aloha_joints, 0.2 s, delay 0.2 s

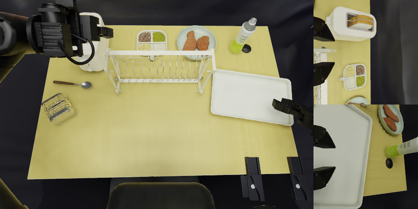R joints 40 -57 -49 -110 -65 55 20, 414 -516 115, 64 23 -74, 14 -97 -18, 39. L joints -94 50 -67 -100 154 44 86, 557 174 361, 56 -1 -83, -2 -100 0, 43. Camera 152 -2 870, 32 -1 -95, 0 -100 1
[-1.642, 0.877, -1.173, -1.753, 2.695, 0.777, 1.508, 0.40, 0.695, -0.988, -0.863, -1.924, -1.140, 0.967, 0.341, 0.36]

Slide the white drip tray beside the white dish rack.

[-1.808, 0.737, -1.374, -1.396, 2.875, 0.918, 1.512, 0.41, 0.636, -1.085, -0.833, -1.812, -1.211, 1.089, 0.214, 0.37]
